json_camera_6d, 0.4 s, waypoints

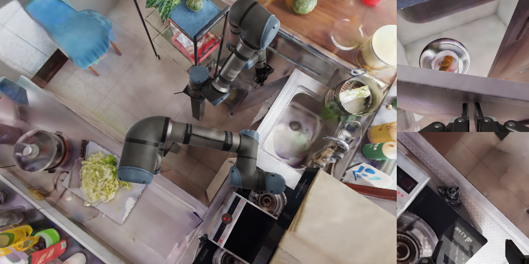R 272 233 951, 0 16 99, -18 -97 16, 72. L 482 -360 1391, 31 61 73, -85 52 -8, 10. Camera 1888, 0 -16 -99
{"right": {"position": [0.272, 0.233, 0.951], "rotation": [-0.983, 0.182, -0.029, -0.184, -0.970, 0.157], "gripper": 0.072}, "left": {"position": [0.482, -0.360, 1.391], "rotation": [0.431, 0.598, -0.676, -0.849, 0.522, -0.080], "gripper": 0.010}}

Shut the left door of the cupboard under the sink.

{"right": {"position": [0.272, 0.233, 0.951], "rotation": [-0.983, 0.183, -0.029, -0.185, -0.970, 0.157], "gripper": 0.072}, "left": {"position": [0.493, -0.329, 1.390], "rotation": [0.462, 0.495, -0.736, -0.793, 0.601, -0.094], "gripper": 0.004}}
